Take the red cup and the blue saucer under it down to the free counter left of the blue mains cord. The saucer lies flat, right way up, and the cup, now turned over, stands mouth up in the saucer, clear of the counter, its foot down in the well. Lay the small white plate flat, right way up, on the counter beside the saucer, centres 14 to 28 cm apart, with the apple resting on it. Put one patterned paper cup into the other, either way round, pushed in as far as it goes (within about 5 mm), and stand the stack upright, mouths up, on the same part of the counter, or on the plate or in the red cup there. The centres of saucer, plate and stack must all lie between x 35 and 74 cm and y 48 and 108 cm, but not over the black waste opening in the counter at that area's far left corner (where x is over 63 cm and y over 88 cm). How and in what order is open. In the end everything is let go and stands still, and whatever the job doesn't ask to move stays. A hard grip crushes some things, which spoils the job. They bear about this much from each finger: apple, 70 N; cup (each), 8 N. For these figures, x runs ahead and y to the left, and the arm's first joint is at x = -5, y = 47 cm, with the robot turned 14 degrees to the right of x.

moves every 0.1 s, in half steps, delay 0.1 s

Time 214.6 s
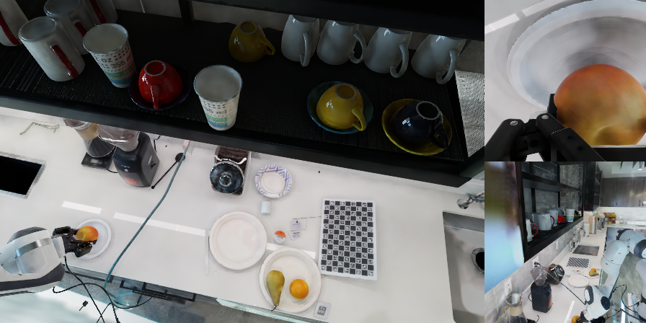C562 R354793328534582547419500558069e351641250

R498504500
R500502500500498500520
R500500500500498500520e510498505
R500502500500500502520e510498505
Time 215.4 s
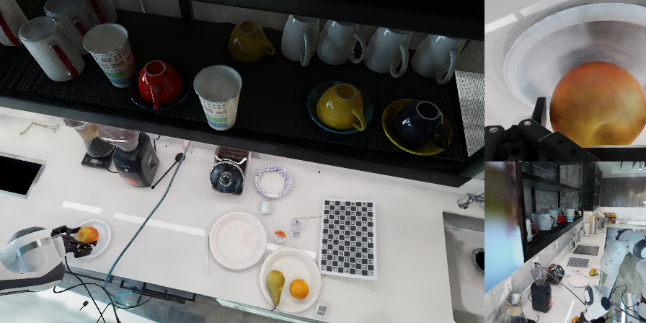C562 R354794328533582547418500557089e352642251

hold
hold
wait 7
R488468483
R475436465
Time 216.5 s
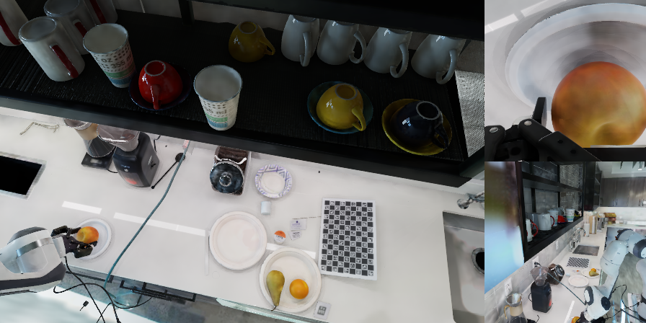C562 R353793327533582547418500557089e354639247

R476406455
R488404457
R505404468
R513396475
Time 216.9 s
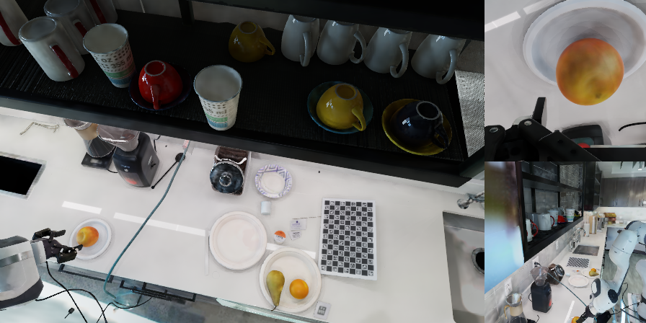C562 R350775320533582547418500557089e361628235

R518392480
R524394482500500498500
R531398493504500496500
R536400500506500497500
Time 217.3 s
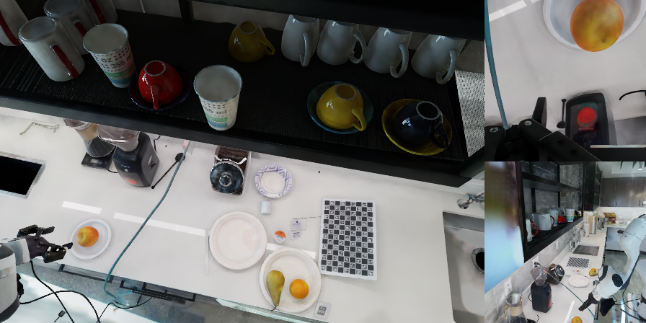C562 R355750317534580549418500557089e378619214

R542402504506498497500
R546402507507498495500
R545402509509498495500
R543404510509498495500
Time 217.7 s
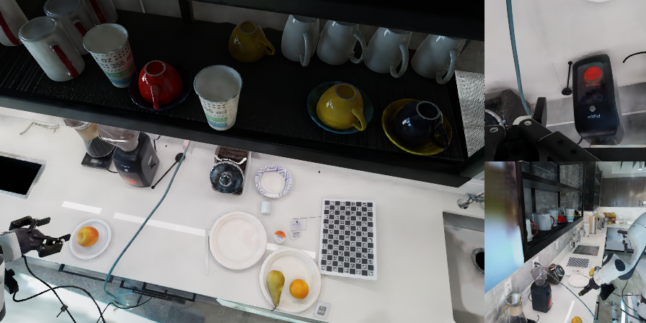C562 R364728319536576554417499556089e391618198

R545406511509498495500
R547404511509498495500
R543404512509496495500
R545402513509496495500
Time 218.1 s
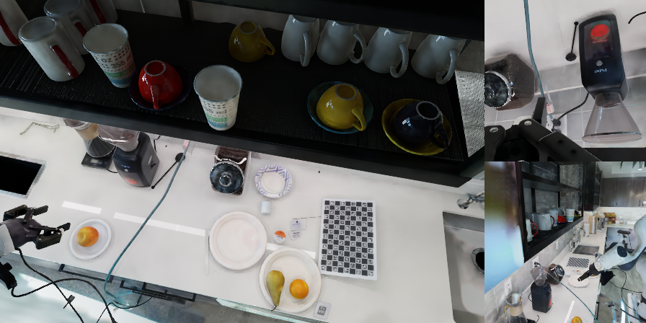C562 R373707322538570560416499554089e400621184

R545404513509498495500
R545404511507498495500
R543404512507498495500
R543404512509498495500
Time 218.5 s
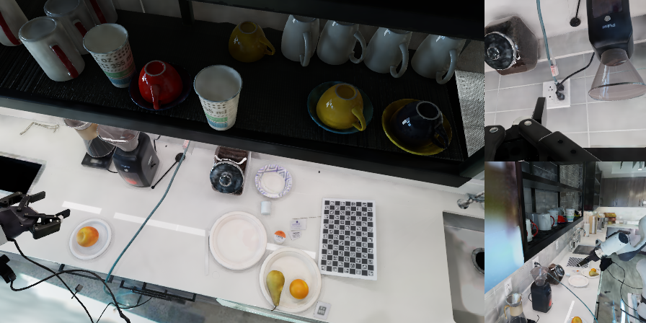C562 R382689324539565565415499552089e405625176

R543404512509498495500
R545404513509498495500
R545404515508498497500
R545404515508496497500
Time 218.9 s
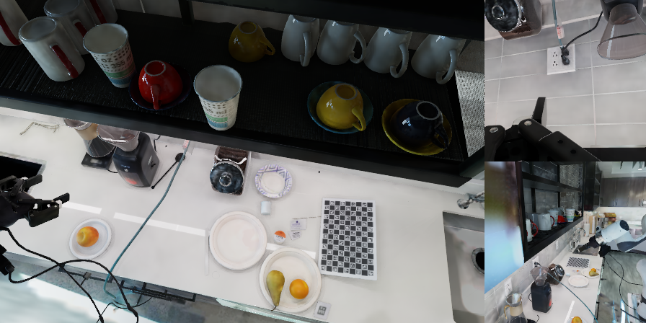C562 R392665327541558570414499551089e409628170

R545404515509496495500
R545404515509498495500
R543406514507498495500
R543404516507498495500
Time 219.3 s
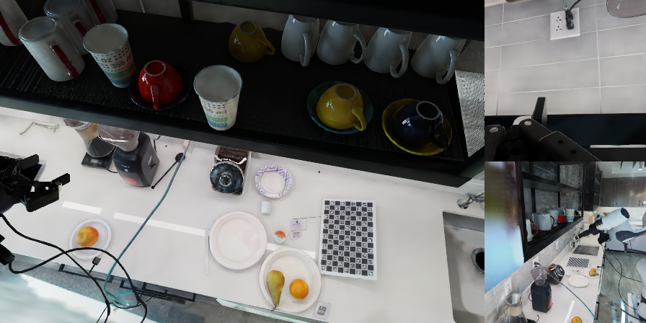C562 R401647329542552574413499549089e410630168

R543402516508498497500
R543404516508498497500
R542406518509496495500
R544404521509496495500
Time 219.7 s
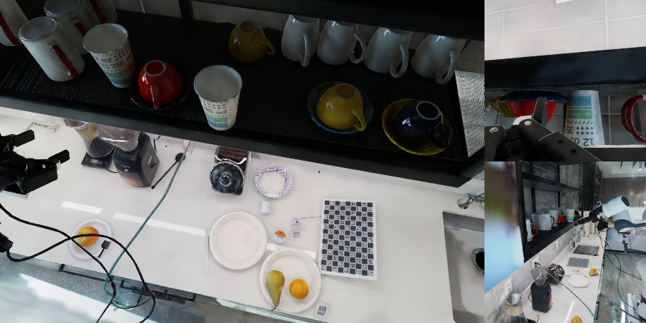C562 R411623331542545579412500547089e411629170

R542404520509496495500
R542402520509498495500
R523444514
R505488509
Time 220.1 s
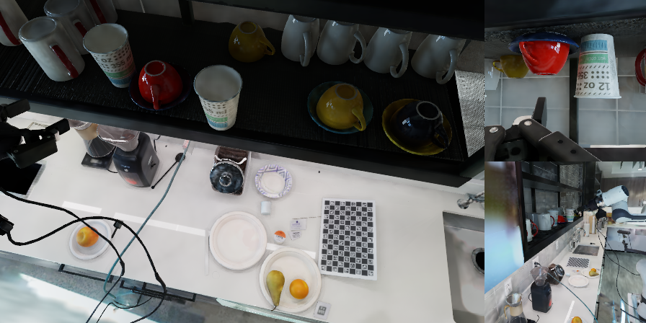C562 R420605334543538582411500546089e412628173

R493512505
hold
hold
hold
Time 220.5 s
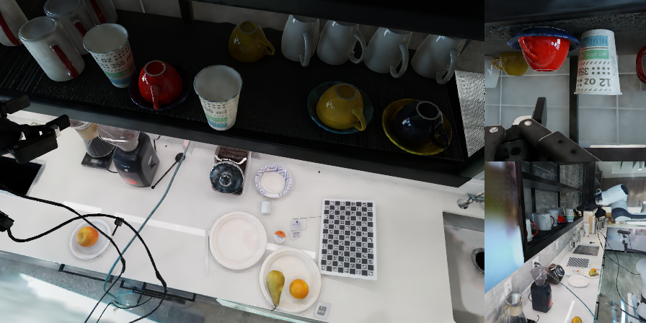C562 R419606334543539582411500546089e412628174

hold
R509510529500492500500
R517518554502486500500
R523524571504484500500
R519520566504484498500
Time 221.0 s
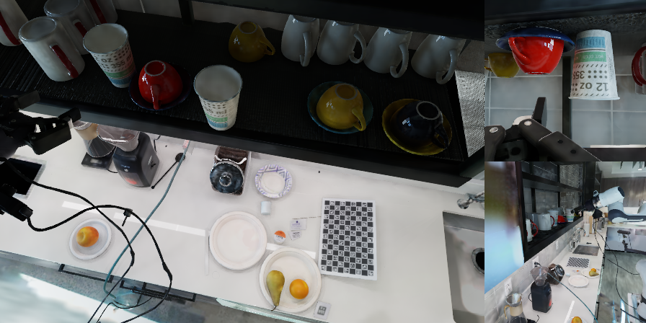C562 R421609341537538585409500540089e413628177

R510508537502490498500
R513508533502492500500
R511508533502492500500
R512516543502490500500
